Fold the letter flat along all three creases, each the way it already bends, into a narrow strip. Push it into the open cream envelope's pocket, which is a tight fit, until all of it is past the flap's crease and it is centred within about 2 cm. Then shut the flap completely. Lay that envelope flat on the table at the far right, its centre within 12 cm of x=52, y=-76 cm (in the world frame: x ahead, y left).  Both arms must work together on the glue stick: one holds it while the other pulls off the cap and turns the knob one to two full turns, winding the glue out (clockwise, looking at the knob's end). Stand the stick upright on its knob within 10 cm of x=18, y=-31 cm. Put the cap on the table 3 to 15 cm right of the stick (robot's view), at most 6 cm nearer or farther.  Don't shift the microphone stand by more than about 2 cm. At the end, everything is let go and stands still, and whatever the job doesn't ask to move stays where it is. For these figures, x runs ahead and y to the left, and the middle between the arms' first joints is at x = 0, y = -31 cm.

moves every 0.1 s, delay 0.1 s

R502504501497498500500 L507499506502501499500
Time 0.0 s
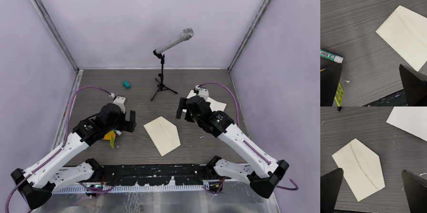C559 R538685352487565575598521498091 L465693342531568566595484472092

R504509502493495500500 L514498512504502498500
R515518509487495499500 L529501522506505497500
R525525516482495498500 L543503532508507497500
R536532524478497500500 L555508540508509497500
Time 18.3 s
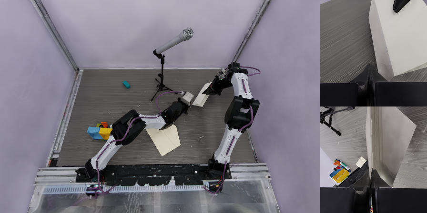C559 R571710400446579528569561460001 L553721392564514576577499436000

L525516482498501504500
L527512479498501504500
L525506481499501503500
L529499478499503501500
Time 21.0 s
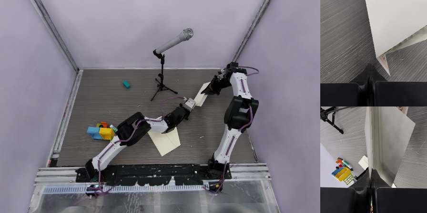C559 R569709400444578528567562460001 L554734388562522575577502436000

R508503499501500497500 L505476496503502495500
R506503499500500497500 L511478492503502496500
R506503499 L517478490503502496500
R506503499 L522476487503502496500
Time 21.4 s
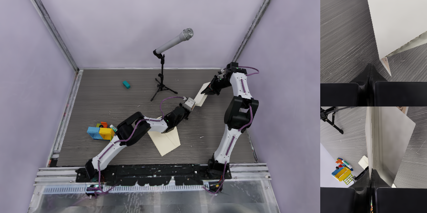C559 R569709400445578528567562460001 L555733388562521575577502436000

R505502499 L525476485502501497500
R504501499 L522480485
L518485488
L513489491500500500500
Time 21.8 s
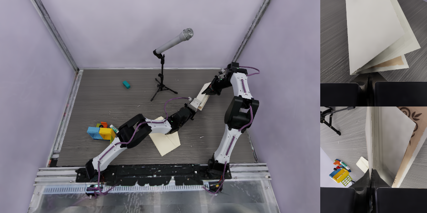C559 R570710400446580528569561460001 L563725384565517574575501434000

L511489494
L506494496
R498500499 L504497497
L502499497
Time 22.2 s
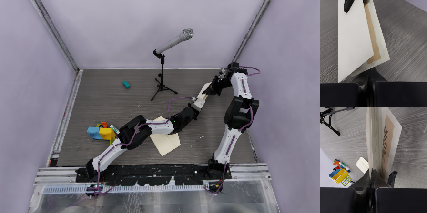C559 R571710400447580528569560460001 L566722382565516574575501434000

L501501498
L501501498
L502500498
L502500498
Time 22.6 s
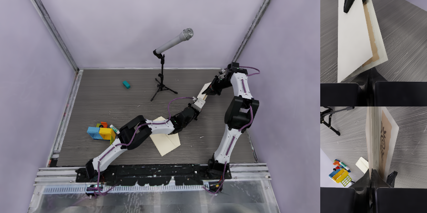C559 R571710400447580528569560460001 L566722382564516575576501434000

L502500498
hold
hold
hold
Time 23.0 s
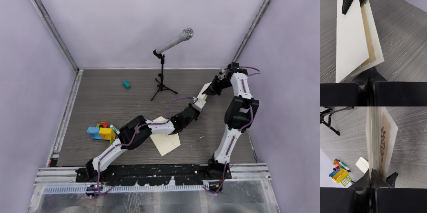C559 R571710399446580528569560460001 L567721382565516575575501434000

hold
L497498497500500499500
L494495494501500498500
L485494484
L477491474
R499499499501499500500 L467484462501504498500
R497499498501497500500 L464469456501507496500
R490501491501492500500 L458465452501510496500
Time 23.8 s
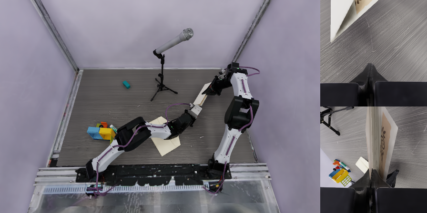C559 R571710399446580527569560459001 L559730373564524573574504433000

R483502485502488500500 L456469449500513497500
R471504474502481500500 L454480446498516499530
R459504465502475500500 L452491443497517502530
R450502461503470500500 L451497441496518504526
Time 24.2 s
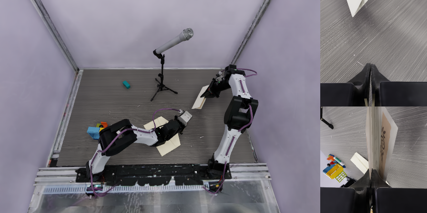C559 R567713394445581521573559465001 L543725358570528566568504427016

R448501459504468501500 L450499440496519504500
R448502459504468502500 L451499440496519504500
R450504458503469503500 L450502441496520505500
R451504458503470504500 L455508447496518506500
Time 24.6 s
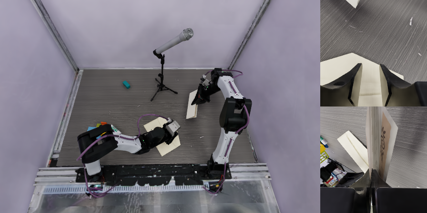C559 R552716382441581504580559488001 L528725341577535553557501418030

R451504457503470504500 L459514452496517506500
R450504457502469505500 L469518465497514506500
R450504457502469505500 L476521475497511506500
R453506460502470506500 L485516484499508505500
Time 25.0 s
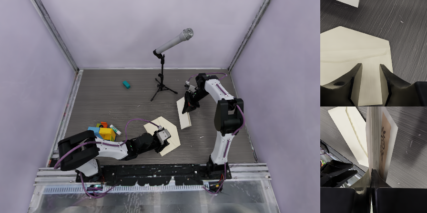C559 R537719369442580487579560512001 L517726328582539542546499411030

R457510462501471506500 L490511490500506503500
R468511470500476505500 L492507492500505502500
R476512478499481504500 L493506494501504502500
R487512486497488503500 L493506494501504502500
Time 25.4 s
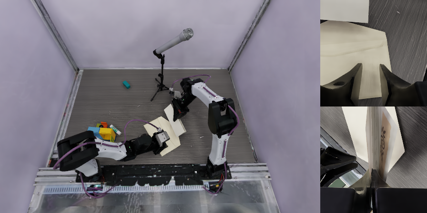C559 R525721358445579473571561535001 L516729326582541539543499410030

R493513491495493502500 L493506494501503502500
R496512494495496502500 L494504496501503501500
R497509495495497502500 L497500498
R497507495495498502500 L500497500
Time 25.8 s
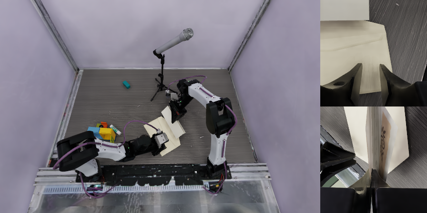C559 R523722356446579470568561540001 L514731325582544537541500409030

R497507495495498502500 L501497500
R496507495495498502500 L501497501
R497506496496499501500 L501498501
R498503497497499501500 L501498502
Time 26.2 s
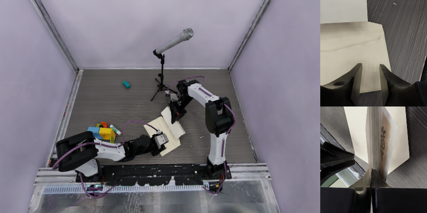C559 R523724356446578468567563539001 L514730324583543536539500408030

R498499498 L501498501
R498498499
hold
hold
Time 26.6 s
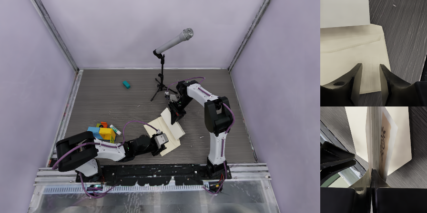C559 R522724355446576465566564538001 L514730324583542536539500408030

hold
R500500502
R500499502
R500499502
R500499502
R500499502
R500499502
R500499502
R500500502
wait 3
R500502501 L502500501
R499505501 L503500501501500498500
R498511499500499501500 L502508500500500499500
R498517497499498501500 L501515499500500500500
R497524494498497501500 L495529496498500505500
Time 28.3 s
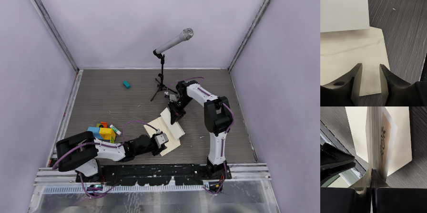C559 R522725355446576466566564539001 L515729325584540536539500408030

R498528491497497501500 L489539493496500509500
R498528488496497501500 L487536494496500510500
R498525489496498501500 L488530495496500509500
R497519491498498502500 L491522496497500507500
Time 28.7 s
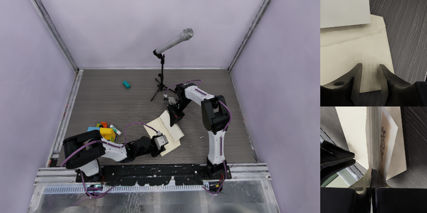C559 R521731354447576463566565538001 L513736324582545535539500408030

R497515492 L491519496497500506500
R496511491 L492519495497500506500
R496509491498499501500 L492519495497500506500
R495507490 L492519495497500506500
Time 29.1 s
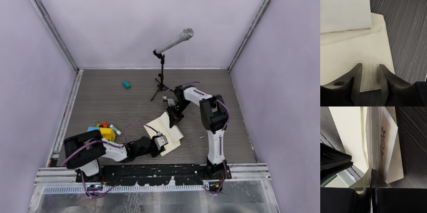C559 R521734354446576462565565539001 L513736324582545535539500408030

R496506489 L491519496497500506500
R497506490 L491519496497500506500
R498506491 L491519496497500506500
R500504491497500500515 L491518495497500507500
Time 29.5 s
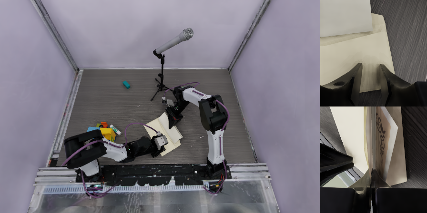C559 R520735353447575462564566539001 L514736324582545535539500408030

R502503491497499500515 L490518495497500507500
R507498491496499500513 L490518495497500507500
R511492492496499500500 L490518495497500507500
R516485499497500497500 L490518495497500507500
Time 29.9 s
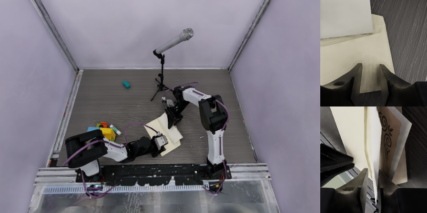C559 R520734352447575461564566539015 L514736324582544536540500408030

R519479506499501496500 L490518495497500508500
R517477512506504490500 L490518496497500508500
R514480512511505483500 L490518496497500508500
R506487502516505475500 L490518495497500508500
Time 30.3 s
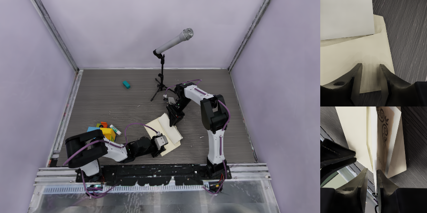C559 R522730355449577462567564538015 L514736324583544536540500408030

R498487499522504470500 L490518495497500508500
R493495498525502470485 L490518495497500508500
R494506498525502470485 L490518495497500508500
R504521502521503472492 L490518495497500508500
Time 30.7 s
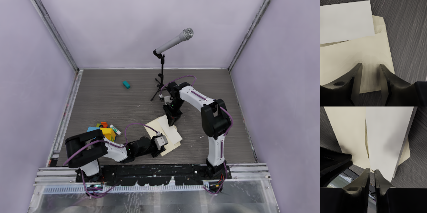C559 R519727353468592476578539549005 L514736324583544536540500408030

R512530506518504474500 L490518496497500508500
R515530509515504480500 L490518496497500508500
R515530510513504484500 L490518495497500508500
R514528507510504487500 L490518496497500508500
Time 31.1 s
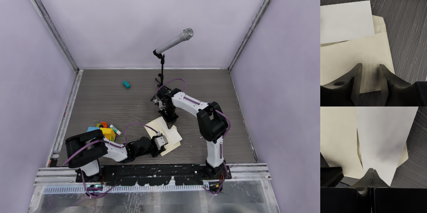C559 R519733352488599489583516553000 L514736324583544536540500408030

R512526505507503489500 L490518495497500508500
R510522503505502491500 L490518495497500508500
R508518502504501492500 L490518496497500508500
R508514501504501493500 L490518496497500508500
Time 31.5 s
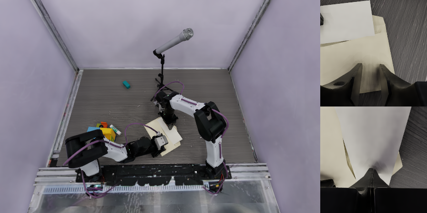C559 R520738353494600494585508553000 L514736324583544536540500408030

R508512499503501494500 L490518495497500508500
R508510499502501495500 L490518495497500508500
R509509499502501495500 L490518496497500508500
R509509500502501495500 L490518495497500508500
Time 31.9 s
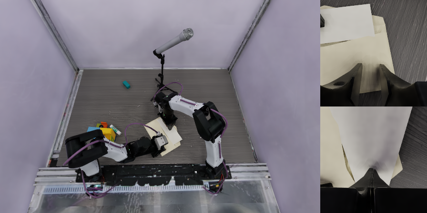C559 R520739353496600495585506553000 L514736324583544536540500408030

R509509500502501495500 L490518496497500508500
R508507499502501496500 L490518495497500508500
R507506499501501496500 L490518495497500508500
R507506499501501497500 L490518495497500508500
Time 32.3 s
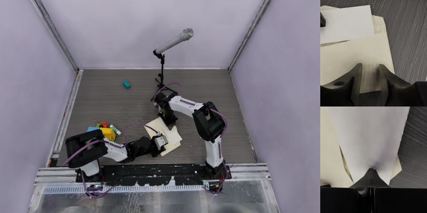C559 R520740353497600496585505553000 L514736324583544536540500408030

R507506499501500497500 L490518496497500508500
R507506499501500497500 L490518496497500508500
R508504498500500497500 L490518496497500508500
R508502498500500496500 L490518495497500508500
R510497498500500496500 L490518495497500508500
R511493499500500496500 L490518495497500508500
R515491504501499495500 L490518495497500508500
R519489508503499495500 L490518496497500508500
R525489512503500494500 L490518495497500508500
R530489515504500493500 L490518495497500508500
R530490515504500493500 L490518496497500508500
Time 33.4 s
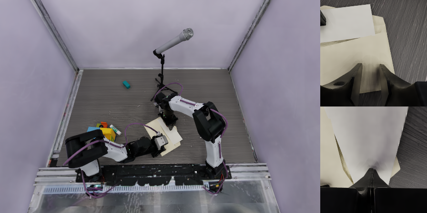C559 R522740353499600497585503552000 L514736324583544536540500408030

R526490514504500495500 L490518496497500508500
R516490508502499497500 L490518495497500508500
R510490504 L490518495497500508500
R508490503 L490518495497500508500
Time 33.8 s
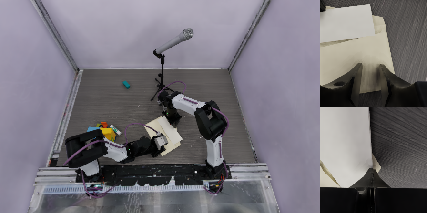C559 R527740357504600499586497551000 L514736324583544536540500408030

R506491502 L490518496497500508500
R506491502 L490518496497500508500
R505491502 L490518495497500508500
R503491502 L490518495497500508500
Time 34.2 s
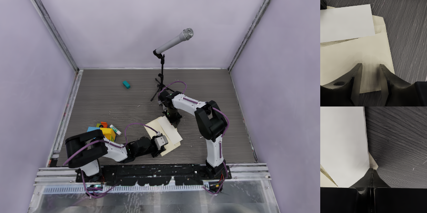C559 R529740357505600499585496552000 L514736324583544536540500408030

R500492503 L490518496497500508500
R498493503 L490518496497500508500
R497495503 L490518495497500508500
R497498503 L490518495497500508500
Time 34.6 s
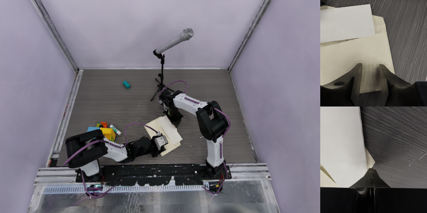C559 R530738357505600499585496552000 L514736324583544536540500408030

R497499502 L490518495497500508500
R497499502 L490518496497500508500
R498499502 L490518496497500508500
R498500501 L490518496497500508500
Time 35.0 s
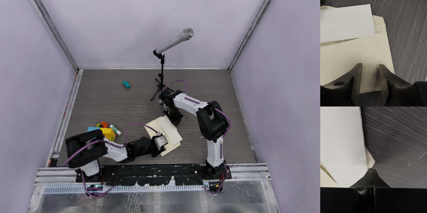C559 R530737357504600500585496552000 L514736324583544536540500408030

L490518495497500508500
L490518495497500508500
L490518496497500508500
R499502501 L490518496497500508500
R499503502501500501500 L490518495497500508500
R500507503 L490518495497500508500
R500510503 L490518496497500508500
R501512502 L490518496497500508500
R502515500 L490518495497500508500
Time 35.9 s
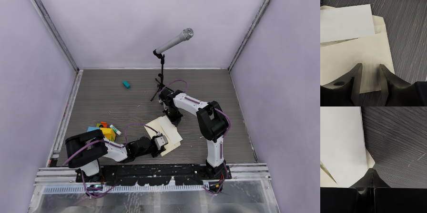C559 R529737358504600501585497552000 L514736324583544536540500408030

R503515497 L490518495497500508500
R503516494 L490518496497500508500
R502514492497501498500 L490518496497500508500
R499513491497501498500 L490518495497500508500
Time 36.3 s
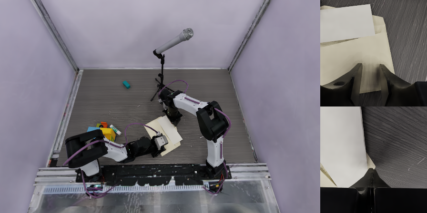C559 R528738359502600502585497552000 L514736324583544536540500408030

R494512489497501498500 L490518495497500508500
R491512487497502498500 L490518495497500508500
R486512484497501498500 L490518496497500508500
R482512482497501498500 L490518495497500508500
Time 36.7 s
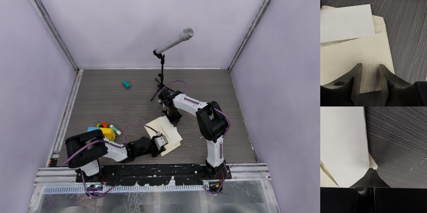C559 R527738358502600502586497551000 L514736324583544536540500408030

R481511482497501498500 L490518495497500508500
R480511483497502498500 L490518496497500508500
R480511484497502498500 L490518496497500508500
R479511485497502498500 L490518496497500508500
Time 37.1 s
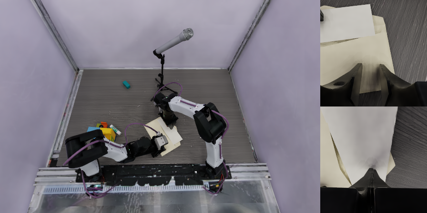C559 R521738354502600503585497552000 L514736324583544536540500408030

R480512484497502497500 L490518495497500508500
R481512483496502497500 L490518495497500508500
R485511484496501497500 L490518495497500508500
R489510486496501497500 L490518495497500508500
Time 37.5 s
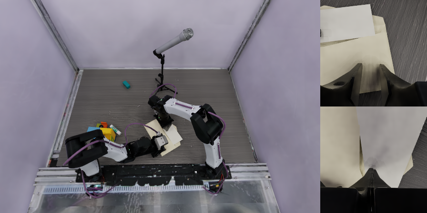C559 R514738351501600504585497552000 L514736324583544536540500408030

R494509489496501496500 L490518496497500508500
R498509491496501496500 L490518496497500508500
R500508493496501496500 L490518496497500508500
R502508493496501496500 L490518495497500508500
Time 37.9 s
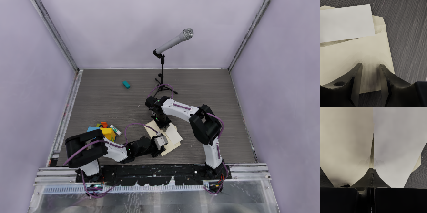C559 R512737349501600504585497552000 L514736324583544536540500408030

R503507494496501496500 L490518495497500508500
R503507495496500497500 L490518496497500508500
R506506497496499499500 L490518496497500508500
R510505500495497501500 L490518495497500508500
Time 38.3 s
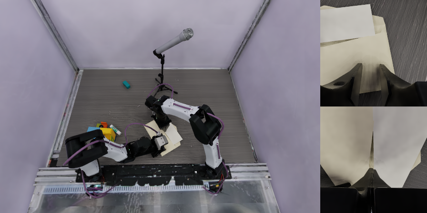C559 R512736349502600503585497552000 L514736324583544536540500408030

R519503505492496506500 L490518495497500508500
R527500508490496510500 L490518495497500508500
R536499511488498514500 L490518496497500508500
R538499510488499516500 L490518496497500508500
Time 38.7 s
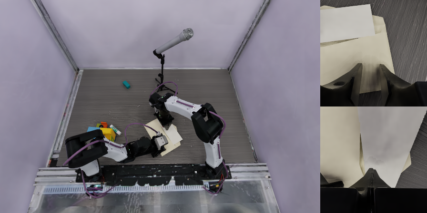C559 R517736353498600499585503553000 L514736324583544536540500408030

R529501505490499514516 L490518495497500508500
R520503501491498511516 L490518495497500508500
R508505494493497508540 L490518496497500508500
R500505490494496506530 L490518496497500508500
